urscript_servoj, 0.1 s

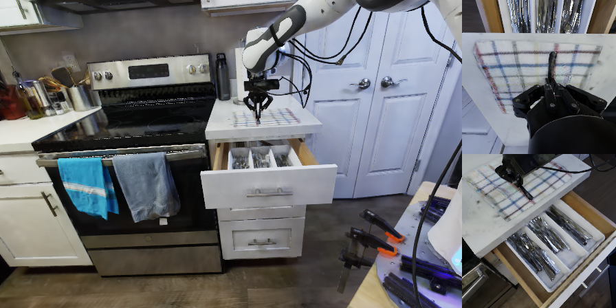R joints -10 36 2 -85 -6 128 39, 732 -122 22, 10 -8 -99, 69 72 1, 10. Camera 63 605 318, 69 -57 -44, -66 -75 -7
servoj([-0.1687, 0.6350, 0.0300, -1.4774, -0.1002, 2.2264, 0.6874])
rq_move(226)

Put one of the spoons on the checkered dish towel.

servoj([-0.1653, 0.6362, 0.0263, -1.4762, -0.1002, 2.2264, 0.6874])
rq_move(246)
